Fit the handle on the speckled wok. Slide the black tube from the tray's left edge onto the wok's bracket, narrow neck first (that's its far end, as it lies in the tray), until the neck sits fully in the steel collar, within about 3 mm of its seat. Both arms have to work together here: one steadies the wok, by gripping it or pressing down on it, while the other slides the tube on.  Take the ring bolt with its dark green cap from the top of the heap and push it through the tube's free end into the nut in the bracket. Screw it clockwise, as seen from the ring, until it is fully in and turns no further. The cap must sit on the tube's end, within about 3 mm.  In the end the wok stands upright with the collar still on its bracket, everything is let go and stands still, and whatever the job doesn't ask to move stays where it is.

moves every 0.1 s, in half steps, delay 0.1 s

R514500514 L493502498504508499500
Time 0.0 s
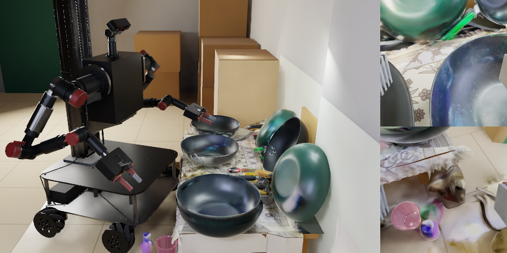C520 R446686594571565471464498407071e328663625 L536681779587536468466500406070e405669829

R525504527500496500500 L486498492506516498500
R549504548500492500491 L474502488510530498492
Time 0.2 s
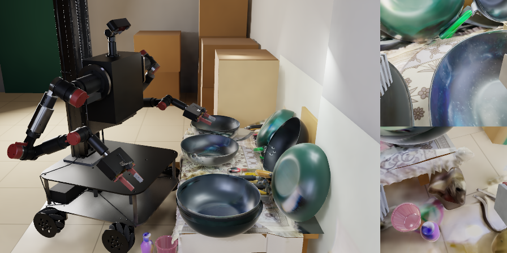C520 R448686596571564472465498406071e330665626 L535682779586537465462501408070e406667833

R570506568500488500491 L465504487514542497492
R579504576499488498489 L461506487516546496491
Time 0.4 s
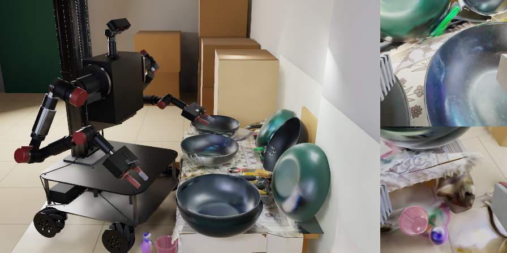C520 R455686602573564474468498405065e337669629 L532682778581538456450506413065e410663845

R581504575499490496492 L460506485518548496494
R581504575499488496489 L458508485518548496492
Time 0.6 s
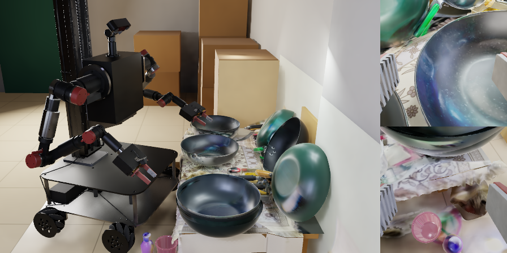C520 R464687610574563477472498404058e346673632 L528682776573540445436512424060e416654861

R579506576499488498492 L458508485516548496494
R579506571502488499491 L457510486516546496492
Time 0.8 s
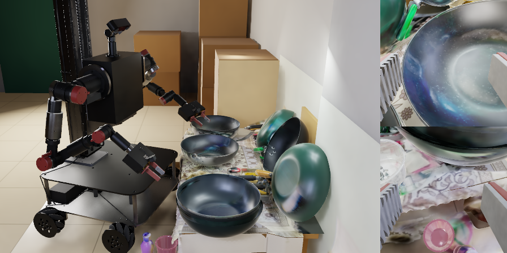C520 R472687618576562480476499403051e354676637 L524683775563542435424518438055e426643873

R580506569501488497493 L456510484518548496494
R582510566499490498492 L457508486518548498492e614390539
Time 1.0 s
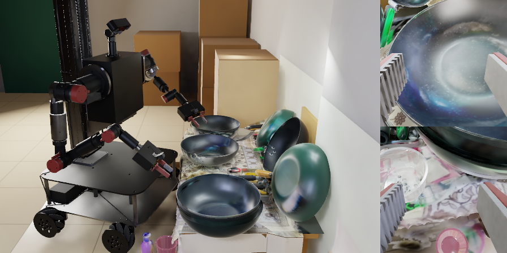C520 R482688626578561484480500402046e362678640 L519684774552546428414523453050e436631881

R585510563499490498494 L455510487518548498494
R588510559499488498493 L452514486518548496493
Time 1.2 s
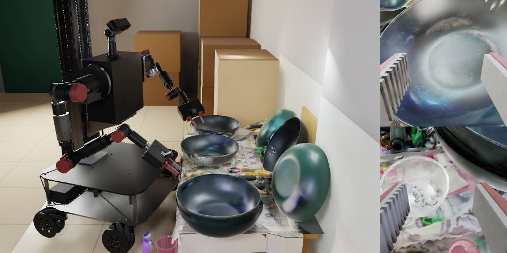C520 R491689633579560487483500401041e370678643 L515685773539550423408526471045e448619884

R589512557499488498495 L453516487518548498495
R590510554499490498495 L451520488517548500495
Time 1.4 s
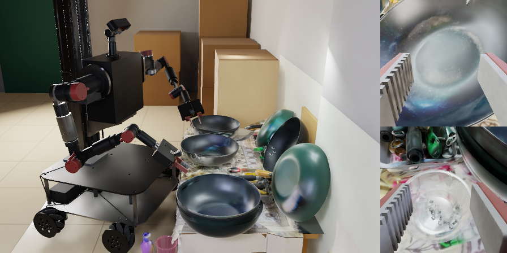C520 R501690640580559490488500401037e378678645 L512686772527555421405530488041e458610884

R591512552499490498500 L448520485518552496500
R594516547499488498500 L450528491519552493500
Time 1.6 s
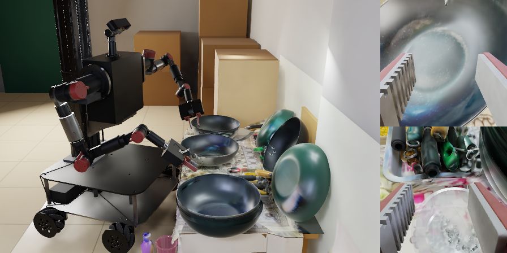C520 R511691646581559493492500400035e386677646 L507687770513560421405530507039e465607882

R594518542499488498500 L453532494519550495500
R596516542499490498500 L457526492518548496500
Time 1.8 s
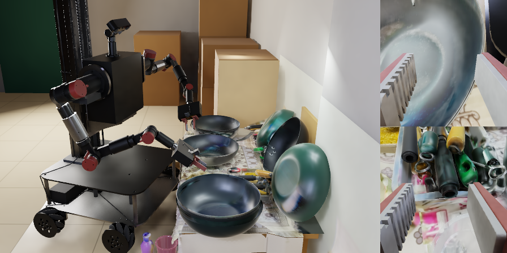C520 R522693651582558496496500400034e395676646 L501691769499565424408530527038e470608880

R597516539499490498500 L461526491516546496500
R598518536499490498500 L472520493511534496500
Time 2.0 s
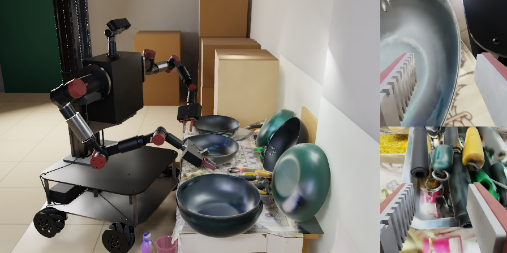C520 R533695655582557499500500400034e404673646 L496694768487570430415529545038e476609877

R596520535499490498500 L482512496508522497500
R571514525500492500500 L489506500504510501500
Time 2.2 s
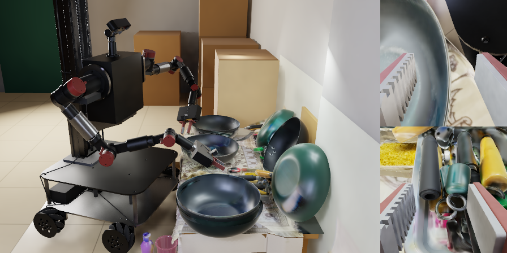C520 R543697659583556503503500400034e412669645 L494695767480572434422529555038e481610874

R546508515500494500500
R520506508
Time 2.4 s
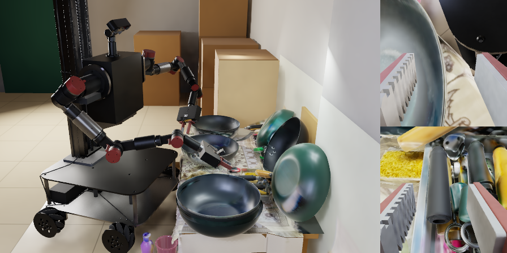C520 R551697662583555505506500400034e419666644 L493696767478573435423528558038e483610874

R502506499
R497504497
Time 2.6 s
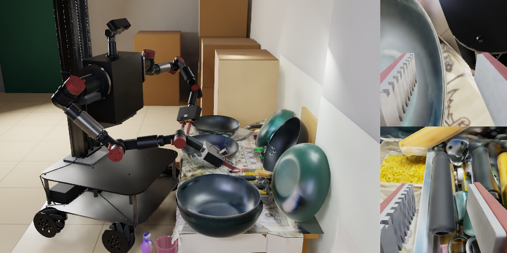C520 R553698663583555506507500400034e421665644 L493696767478573435423528558038e483610874

R497504497
R497506497
R497504499
